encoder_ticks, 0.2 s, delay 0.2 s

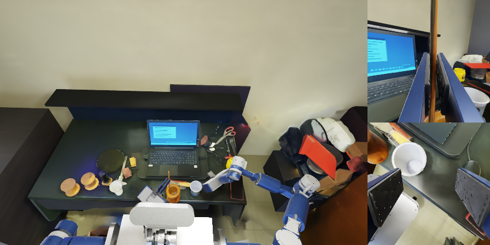R joints -25 54 20 -113 59 81 34, 406 -191 186, 34 25 -91, 60 -80 0, 59. L joints -61 -96 129 -97 20 -25 0, 405 49 189, 77 -59 23, -62 -79 5, 7. Camera -116 -52 1245, 68 2 -73, 3 -100 1
1760,2659,2274,762,2718,2968,2436,59,1351,960,3516,946,2272,1758,2043,7

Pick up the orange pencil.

1762,2663,2275,770,2718,2969,2432,60,1355,960,3507,981,2264,1834,2046,32
